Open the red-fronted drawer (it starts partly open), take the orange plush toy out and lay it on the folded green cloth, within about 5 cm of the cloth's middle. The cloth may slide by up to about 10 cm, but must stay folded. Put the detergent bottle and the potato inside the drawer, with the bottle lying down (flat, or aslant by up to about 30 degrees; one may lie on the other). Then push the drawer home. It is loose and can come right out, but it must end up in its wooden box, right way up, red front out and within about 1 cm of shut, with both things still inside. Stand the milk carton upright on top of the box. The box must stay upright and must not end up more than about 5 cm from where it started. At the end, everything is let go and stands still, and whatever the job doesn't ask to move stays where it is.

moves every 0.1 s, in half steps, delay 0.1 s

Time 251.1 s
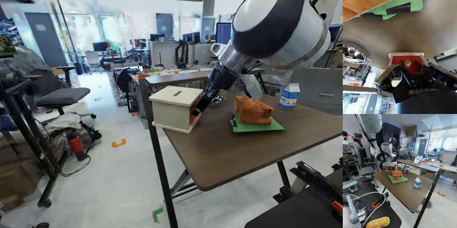C527 R521553358455587523456501410048e607419292

R601428483494490487500
R604434486495488485500
R580454486497488488500
R576464493497488488507
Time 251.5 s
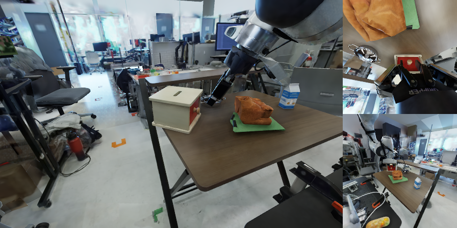C527 R535543357460590519459502409048e614410286

R577470499497486488507
R588470507497486488505
R572476508498488490500
R575476513498488490500
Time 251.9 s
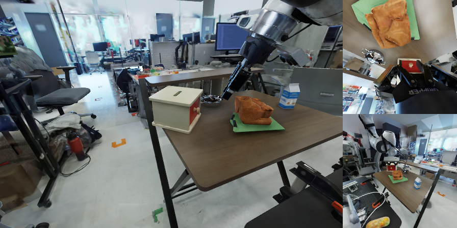C527 R546539358464592516463502407055e619404282

R577478517497486488500
R585476521497484488500
R569480520499486489500
R570480526499488489508
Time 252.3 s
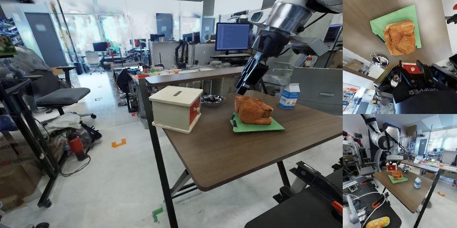C527 R558537360468594513468502405055e623401278

R574482529498486487508
R583482534497486488506
R570484535498488490500
R574486540499488489500
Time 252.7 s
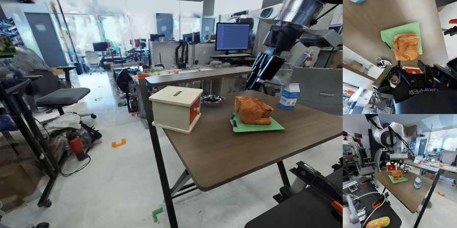C527 R568534363473596510472502404063e626400276

R580488542498486487500
R589490547498486486500
R573490543498488487500
R576492544498488487505
